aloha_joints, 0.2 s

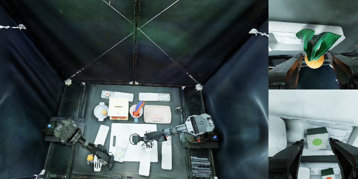R joints 9 11 26 0 53 8, -65 -125 42, 0 -1 -100, 100 5 0, 47. L joints -31 22 22 -19 79 -22, -194 282 37, 1 61 -79, -100 2 0, 48. Camera -212 -6 1234, 43 0 -90, 3 -100 2
[-0.544, 0.376, 0.382, -0.324, 1.387, -0.392, 0.77, 0.163, 0.184, 0.446, 0.000, 0.933, 0.141, 0.76]

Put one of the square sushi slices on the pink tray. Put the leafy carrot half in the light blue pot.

[-0.544, 0.376, 0.382, -0.324, 1.387, -0.392, 0.42, 0.164, 0.181, 0.449, -0.002, 0.925, 0.145, 0.41]
